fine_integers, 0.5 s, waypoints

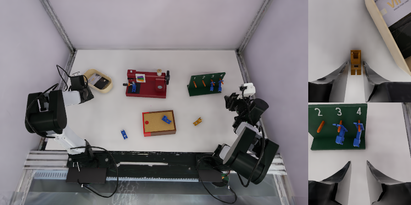R 305 -391 116, 96 13 -25, 14 -99 0, 24. L 355 393 21, 60 31 -74, 46 -89 0, 25. Camera -147 -22 874, 48 2 -88, 2 -100 -1
30492,-39131,11575,-24191,-1668,-18651,2407,35527,39296,2105,-26991,-6652,-10444,2453

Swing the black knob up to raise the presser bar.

30492,-39125,11581,-24194,-1664,-18635,2348,35076,38817,6930,-26737,-6675,-10868,2327
